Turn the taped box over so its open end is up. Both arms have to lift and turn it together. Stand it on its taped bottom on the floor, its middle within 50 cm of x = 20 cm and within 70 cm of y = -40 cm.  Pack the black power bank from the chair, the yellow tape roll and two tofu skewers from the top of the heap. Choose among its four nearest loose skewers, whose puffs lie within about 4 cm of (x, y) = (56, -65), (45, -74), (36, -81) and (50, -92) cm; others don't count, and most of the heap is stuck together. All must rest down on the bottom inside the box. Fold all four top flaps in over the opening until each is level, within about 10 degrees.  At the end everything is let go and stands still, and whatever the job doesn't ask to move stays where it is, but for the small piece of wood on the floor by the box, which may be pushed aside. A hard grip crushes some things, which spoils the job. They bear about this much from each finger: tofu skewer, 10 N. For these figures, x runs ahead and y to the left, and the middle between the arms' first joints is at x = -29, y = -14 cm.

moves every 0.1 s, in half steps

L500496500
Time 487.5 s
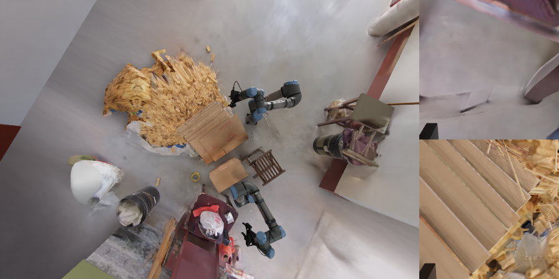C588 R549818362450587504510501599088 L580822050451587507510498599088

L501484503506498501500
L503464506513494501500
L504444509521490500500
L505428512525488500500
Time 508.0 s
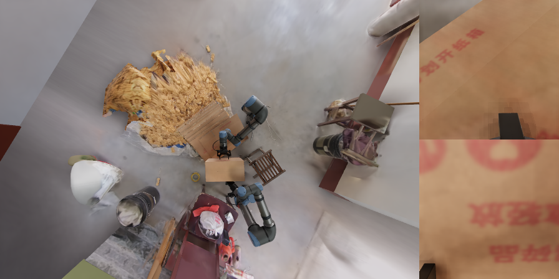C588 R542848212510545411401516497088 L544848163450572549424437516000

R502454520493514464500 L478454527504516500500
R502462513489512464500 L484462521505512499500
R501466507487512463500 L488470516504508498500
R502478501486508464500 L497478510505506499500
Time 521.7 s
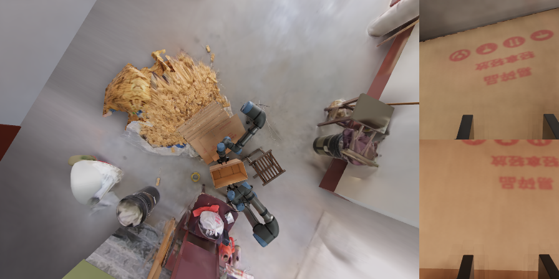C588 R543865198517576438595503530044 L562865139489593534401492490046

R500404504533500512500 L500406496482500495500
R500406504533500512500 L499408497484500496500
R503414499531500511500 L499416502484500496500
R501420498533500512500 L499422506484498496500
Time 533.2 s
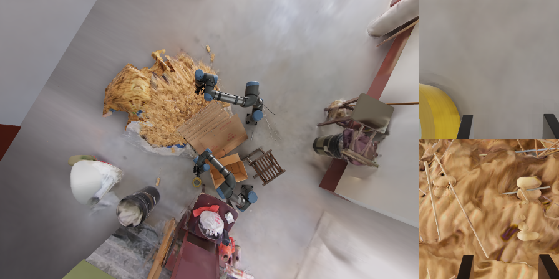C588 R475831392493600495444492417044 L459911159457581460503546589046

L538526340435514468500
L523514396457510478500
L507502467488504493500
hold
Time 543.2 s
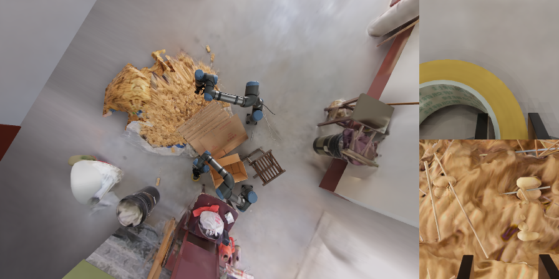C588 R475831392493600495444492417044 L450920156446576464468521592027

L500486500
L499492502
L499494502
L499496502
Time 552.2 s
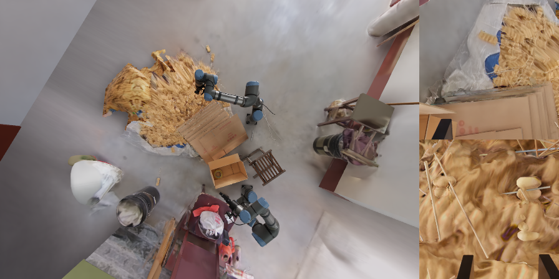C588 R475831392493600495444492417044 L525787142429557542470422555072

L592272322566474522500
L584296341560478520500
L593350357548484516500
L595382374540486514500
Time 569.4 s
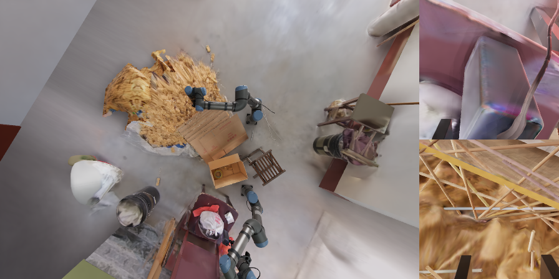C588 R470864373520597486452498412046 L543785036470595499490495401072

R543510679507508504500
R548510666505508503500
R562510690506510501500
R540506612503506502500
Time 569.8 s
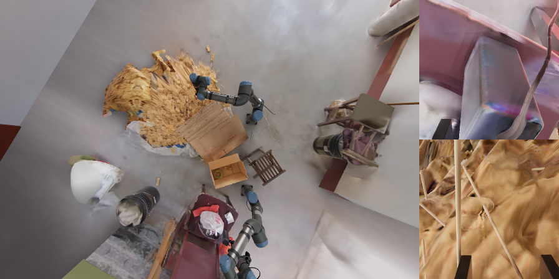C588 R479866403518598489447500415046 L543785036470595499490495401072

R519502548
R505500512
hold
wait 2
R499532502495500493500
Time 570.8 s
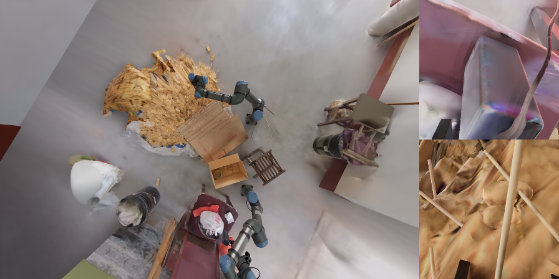C588 R480882407529594482446500416046 L543785036470595499490495401072

R500504500
R500504500
R500506500
R500506500
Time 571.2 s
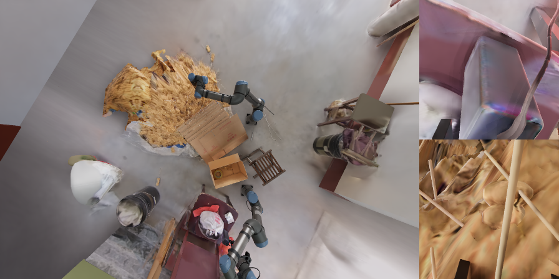C588 R480882407529594482446500416046 L543785036470595499490495401072

R500504500
hold
hold
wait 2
R500500500500500500486
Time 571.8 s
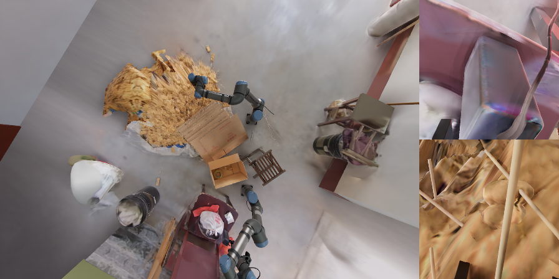C588 R480882407529594482446500416046 L543785036470595499490495401072

R500500500500500500486
R500500500500500500486
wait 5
R507494495498500499500
R527478481493498489500
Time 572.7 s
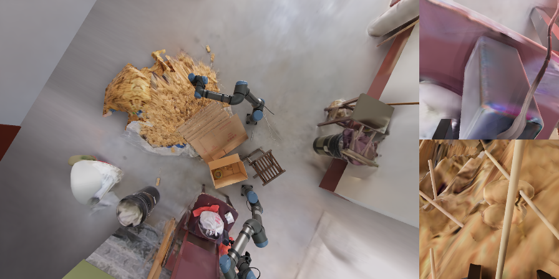C588 R481882406531593481446500416032 L543785036470595499490495401072

R555456464486498480500
R571434453481498473500
R579430451480498470500
R569428456483500474500
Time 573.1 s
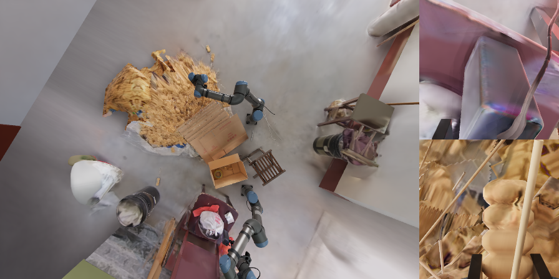C588 R493871398546584472448500415032 L543785036470595499490495401072

R548452468488500481500
R522478485495500493500
R505492496
hold
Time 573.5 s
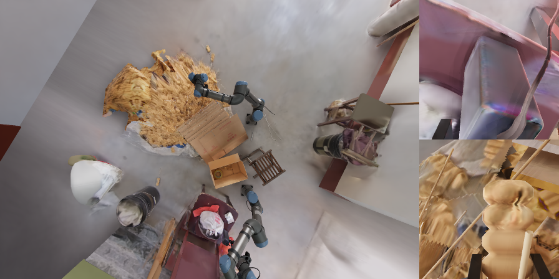C588 R498867396551580469448500415032 L543785036470595499490495401072

R500496500
R500496500
hold
hold
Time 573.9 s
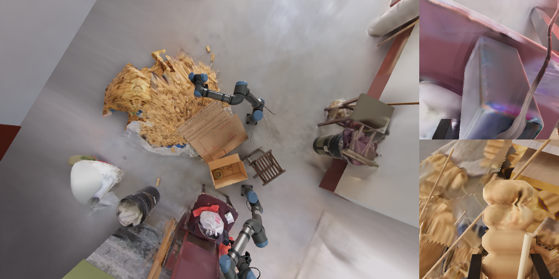C588 R498867395550581469448500415032 L543785036470595499490495401072

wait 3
R495496488
R484490456501496503500
R466476407501492505500
R453464353501486510500
R448454305502482513500
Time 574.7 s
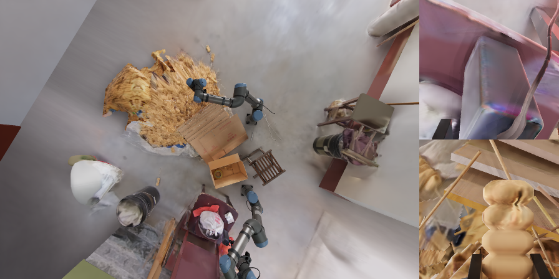C588 R491862377549583473453499412032 L543785036470595499490495401072

R455444260501478514500
R470434225500476516500
R494426195496474519500
R505450298498482512500
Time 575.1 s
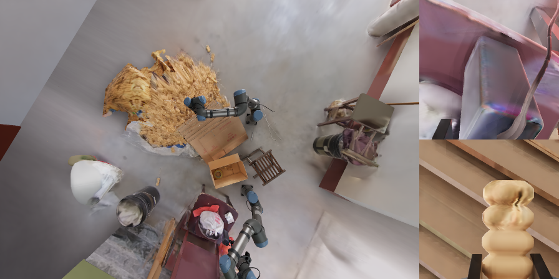C588 R487850328543588479467494406032 L543785036470595499490495401072

R527448287496482511500
R555438255493478512500
R551446281492480509500
R574442289491478508500
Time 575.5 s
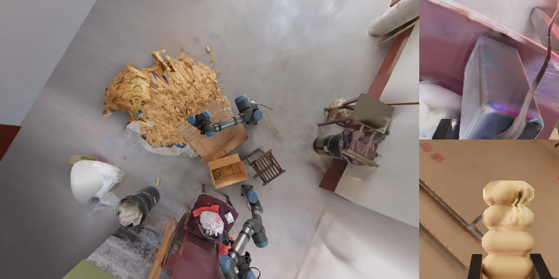C588 R495841290540590481479488403032 L543785036470595499490495401072

R607434268490476510500
R599444294491478508500
R616442317489480507500
R645436311488478505500
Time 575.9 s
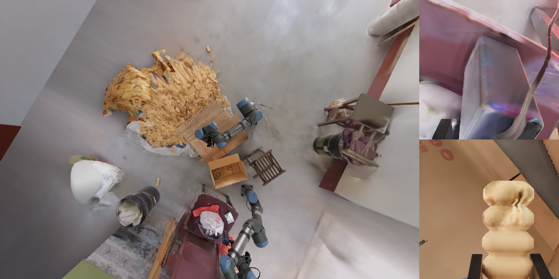C588 R514830253538590480494481402032 L543785036470595499490495401072

R632444333490480506500
R635448360489480503500
R652446366487478502500
R710426334484472500500
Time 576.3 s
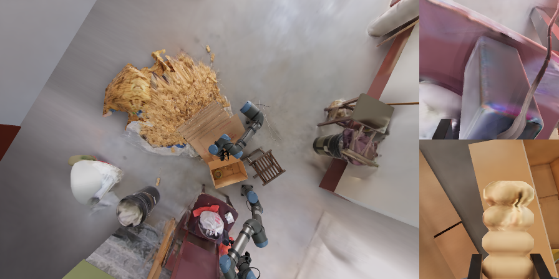C588 R543818223539590479509473404032 L543785036470595499490495401072

R689436375487478499500
R661448408489482499500
R621462438492486498500
R574478464496490500500
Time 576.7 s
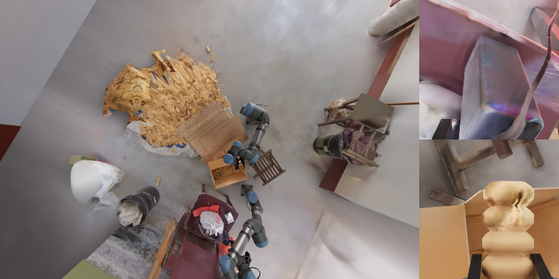C588 R570809207542588477519467407032 L543785036470595499490495401072

R531490486
R509498496
hold
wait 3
R491522483503504499500
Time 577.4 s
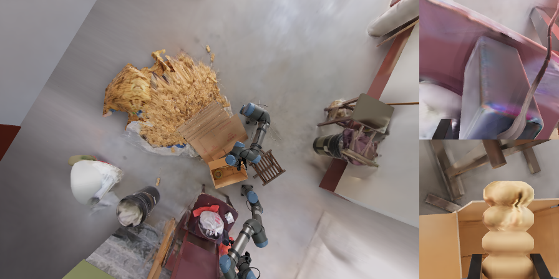C588 R573809206542588477520467408032 L543785036470595499490495401072

R471580442509512496500
R445666390520526493500
R428750351528536491500
R451684396522526494500
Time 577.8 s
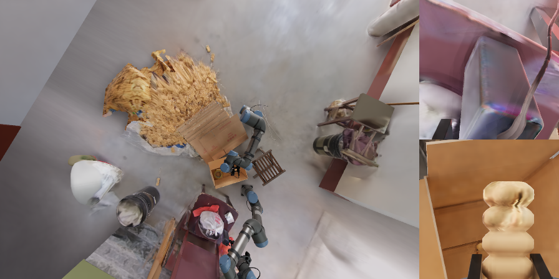C588 R564838187542589481504478403032 L543785036470595499490495401072

R456720399522528494500
R458770400526536494500
R465740416524532495500
R476734438524530495500
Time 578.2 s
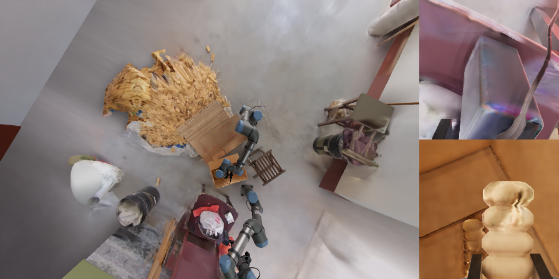C588 R557879171542590486485491402032 L543785036470595499490495401072

R485740454523530497500
R488710461521526496500
R497658482515518497500
R499604490510512499500
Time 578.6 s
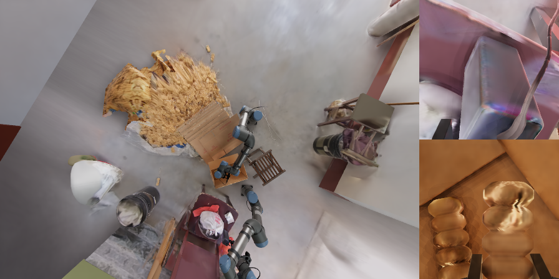C588 R555913165541590490470503405032 L543785036470595499490495401072

R499588493507510499500
R500524500
R499506502
R499506502
R499506502
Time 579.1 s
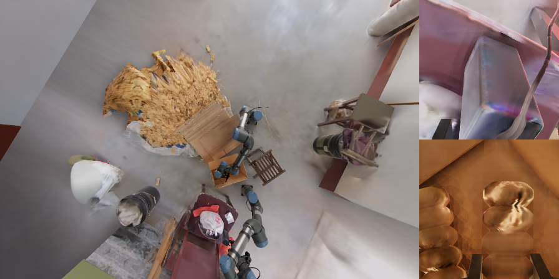C588 R555920164541591490468505405032 L543785036470595499490495401072

R500504500
hold
hold
R500500500500500500508
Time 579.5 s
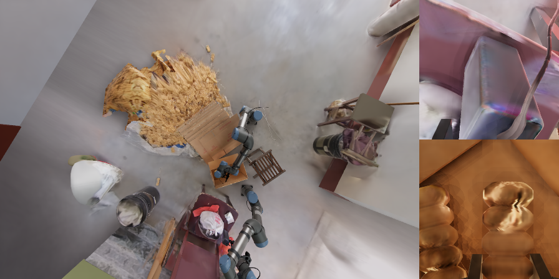C588 R555920164541591490468505406032 L543785036470595499490495401072

R500498500500500500508
R500498500500500500508
hold
R498496499
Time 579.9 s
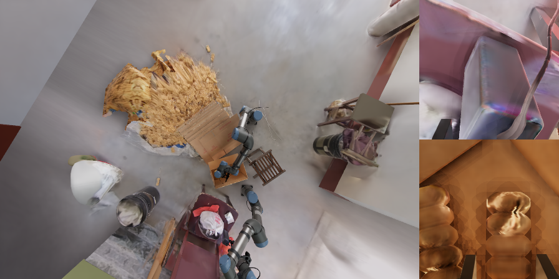C588 R555920164541591491468505406040 L543785036470595499490495401072

R497492501
R490478501
R487468502
R475438500
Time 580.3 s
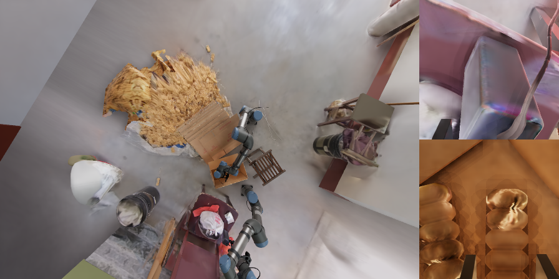C588 R553916164542590491468505406040 L543785036470595499490495401072

R468420500
R455396502500500500460
R452388503500500500460
R450382504500500500460
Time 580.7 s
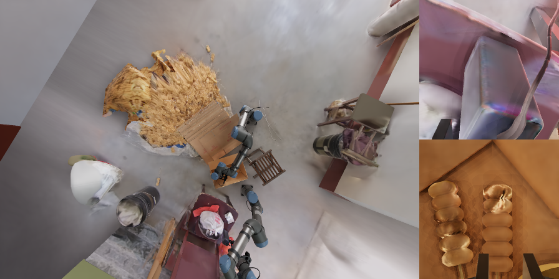C588 R546898165542590491468505406015 L543785036470595498490495401072

R452388503500500500476
R468432503500500500493
R486472501
R499504502
